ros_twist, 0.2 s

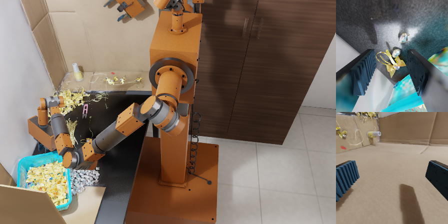R 376 -366 426, 78 -1 -63, 63 2 78, 88. L 593 265 37, 20 19 -96, -88 47 -9, 39. Camera -106 989 1196, 10 -67 -74, -99 -14 0

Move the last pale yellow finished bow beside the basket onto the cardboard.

right_twist: {linear: {x: 0.000, y: 0.000, z: 0.000}, angular: {x: 0.00, y: 0.00, z: 0.00}}
right_gripper: {position: 0.088}
left_twist: {linear: {x: 0.011, y: 0.012, z: -0.009}, angular: {x: 0.02, y: -0.05, z: 0.08}}
left_gripper: {position: 0.039}
